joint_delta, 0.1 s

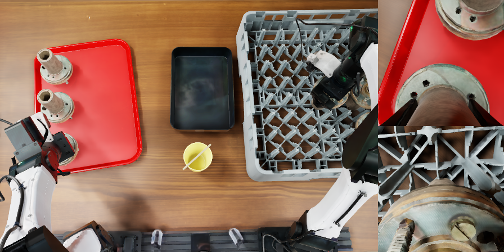R joints -17 120 98 -68 1 -60, 385 -367 97, -1 0 -100, 67 -74 0, 94. L joints 30 75 33 -19 1 1, 260 383 71, 44 21 -87, 45 -89 1, 46. Camera 42 30 909, 30 -1 -95, -3 -100 0

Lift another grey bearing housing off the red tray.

R499493492504498500501 L500500500500500500454
